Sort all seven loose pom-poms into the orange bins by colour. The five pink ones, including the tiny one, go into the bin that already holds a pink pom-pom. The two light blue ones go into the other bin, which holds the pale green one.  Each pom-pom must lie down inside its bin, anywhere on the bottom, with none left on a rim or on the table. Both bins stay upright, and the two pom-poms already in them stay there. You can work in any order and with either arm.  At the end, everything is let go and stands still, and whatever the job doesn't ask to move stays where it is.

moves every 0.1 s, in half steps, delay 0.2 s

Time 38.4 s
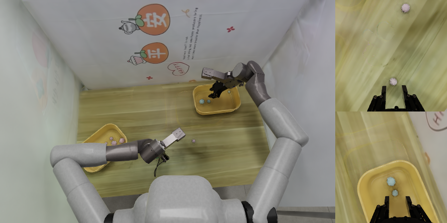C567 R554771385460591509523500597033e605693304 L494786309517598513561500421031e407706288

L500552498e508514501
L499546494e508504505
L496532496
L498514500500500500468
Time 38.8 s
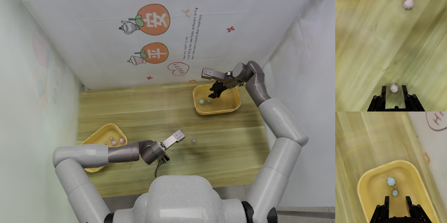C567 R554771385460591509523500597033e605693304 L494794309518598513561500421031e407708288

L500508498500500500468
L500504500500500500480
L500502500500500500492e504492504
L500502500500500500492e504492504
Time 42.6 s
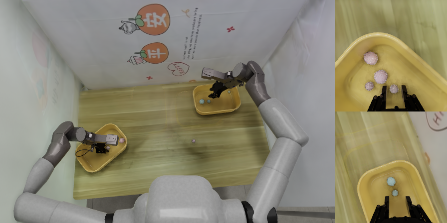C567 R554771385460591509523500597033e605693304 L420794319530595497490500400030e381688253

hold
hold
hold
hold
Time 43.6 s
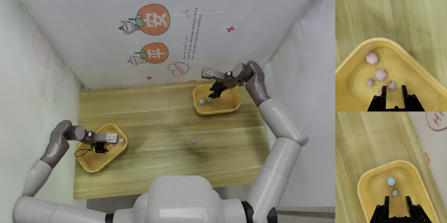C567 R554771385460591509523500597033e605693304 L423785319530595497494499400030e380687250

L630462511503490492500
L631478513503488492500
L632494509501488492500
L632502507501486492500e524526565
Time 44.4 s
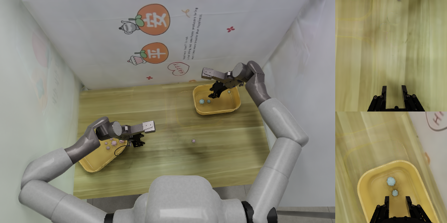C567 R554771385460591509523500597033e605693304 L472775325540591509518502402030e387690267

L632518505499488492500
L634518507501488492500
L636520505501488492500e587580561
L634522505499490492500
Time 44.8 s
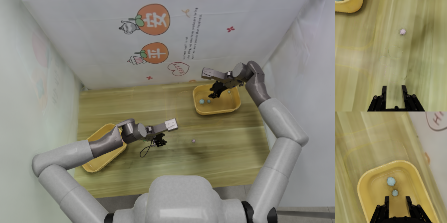C567 R554771385460591509523500597033e605693304 L498778327544589514528501404030e399700282

L630526505499494494500
L622528506
L588522503
L556516501
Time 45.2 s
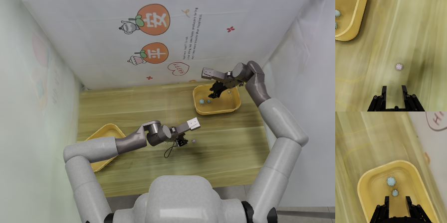C567 R554771385460591509523500597033e605693304 L523782329546587517534501406030e416713292

L524510504e523490514
L510504501e509486509
L500500504
hold
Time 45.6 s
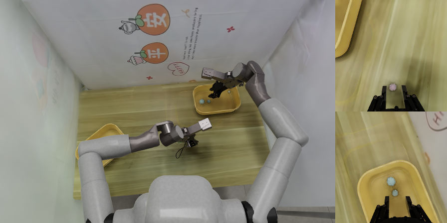C567 R554771385460591509523500597033e605693304 L534785329547587516534499406030e427716296

hold
hold
L500512500
L498524500
L498540498
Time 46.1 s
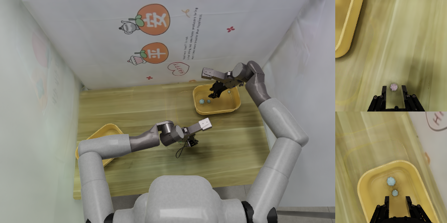C567 R554771385460591509523500597033e605693304 L534785329546587517534500406030e427716296

L500552496
L500544496
L498532496e506498503
L500516498500498500469e504492504
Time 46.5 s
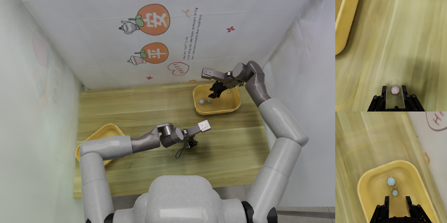C567 R554771385460591509523500597033e605693304 L534793329546587517534501406030e428717296

L498508500500498500469
L500502502500500500481
L500502500500500500491
L500500502500500500491
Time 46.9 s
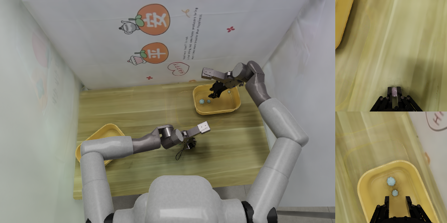C567 R554771385460591509523500597033e605693304 L533796329546587517535500406009e428717296

L502500500500500500491
L502482500
L500466500
L502438502
L500424504
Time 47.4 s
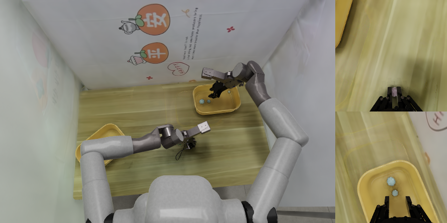C567 R554771385460591509523500597033e605693304 L533794329546587517535500406009e428716296

L503446506
L501478506
hold
hold
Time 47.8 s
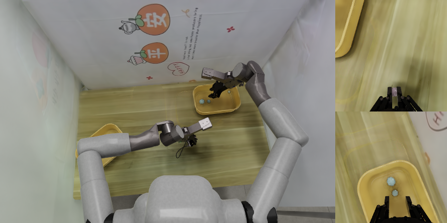C567 R554771385460591509523500597033e605693304 L534784329546587517535500406009e427713297

hold
L482496500
L466492499500502500491
L426484495500506502491
L394480490500510504491e414438474
L374478492501512506491e403426460
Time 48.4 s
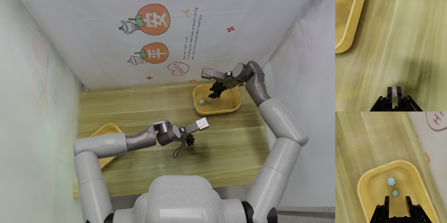C567 R554771385460591509523500597033e605693304 L528783328546587516533500406009e421710295

L368474493501514508491
L366474491499514508491
L368474493501514508491
L368476491501516508491
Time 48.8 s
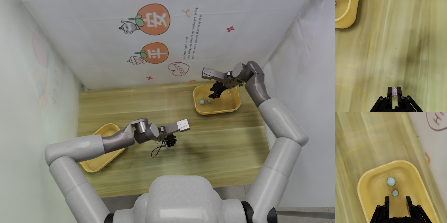C567 R554771385460591509523500597033e605693304 L504778326544589511524500403009e404697287

L366474489499516510491
L366478491499516510491
L368480493499516508491e452486417
L366488491499516508491e458500418
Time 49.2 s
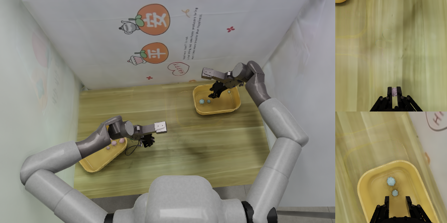C567 R554771385460591509523500597033e605693304 L478773323540592505511501401009e390686272

L366494493499514508491
L366508491499514508491
L366518491499512506491
L370536489499510506491
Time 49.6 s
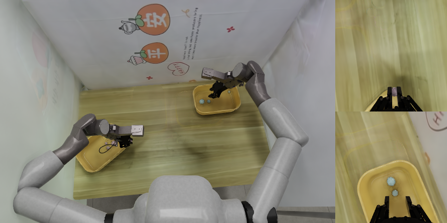C567 R554771385460591509523500597033e605693304 L451771321535594500497501400009e383685257

L376550490499510506491
L391570487497508506491
L403584487495504506491
L431576487
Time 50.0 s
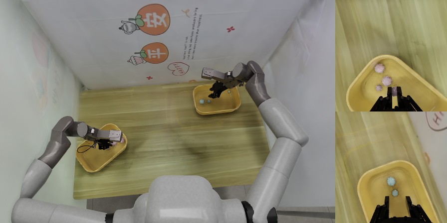C567 R554771385460591509523500597033e605693304 L426779320531595498487502401009e380687249

L455562490
L476540494498500500522
L485526492498500500522
L492512495500502500517
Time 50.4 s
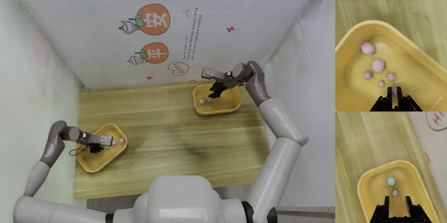C567 R554771385460591509523500597033e605693304 L414791319529595496486500401011e380689250

L496506496
L498504498
L498504498
L498504498
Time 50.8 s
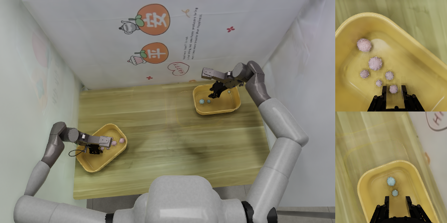C567 R554771385460591509523500597033e605693304 L413794318530595496485500401029e380689250

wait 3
L500486500
L500470500
L504432502
L508402505
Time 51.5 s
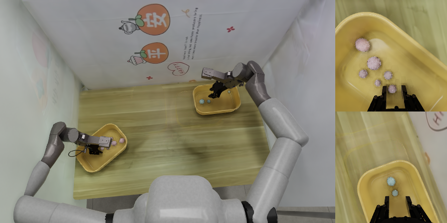C567 R554771385460591509523500597033e605693304 L413793317529595495485500401029e380689249

L527400513
L547412515
L575444511
L595470511
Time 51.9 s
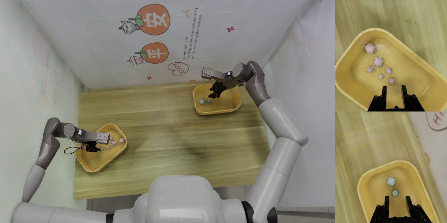C567 R554771385460591509523500597033e605693304 L414778317529596495486499401029e379687245

L580488506
L554492505
L524496502
L510498501
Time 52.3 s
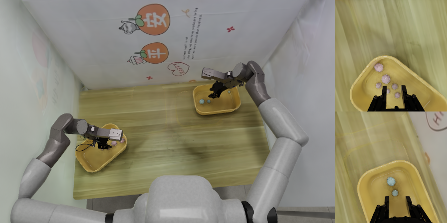C567 R554771385460591509523500597033e605693304 L431771319529596496485500401029e380685249

hold
hold
hold
hold
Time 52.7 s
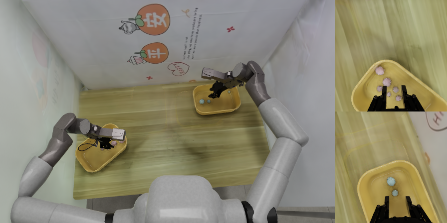C567 R554771385460591509523500597033e605693304 L432771319529596496485500401029e380685250

hold
hold
hold
hold
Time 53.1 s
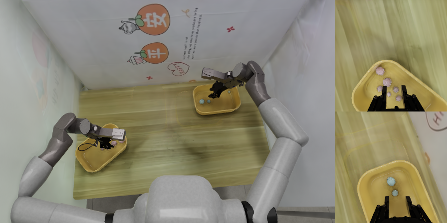C567 R554771385460591509523500597033e605693304 L433771320529596496485500401029e380685250

hold
hold
hold
hold
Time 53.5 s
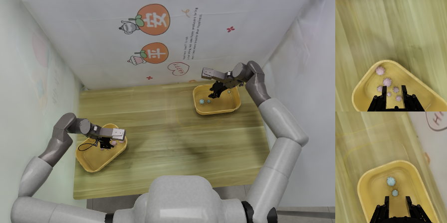C567 R554771385460591509523500597033e605693304 L433771320529595496485500401029e380685250

hold
hold
hold
hold
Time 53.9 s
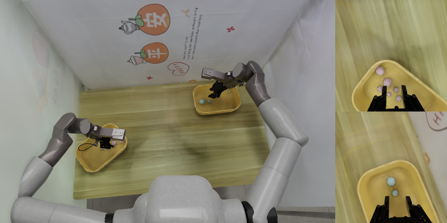C567 R554771385460591509523500597033e605693304 L433771320529595496485500401029e380685250

done
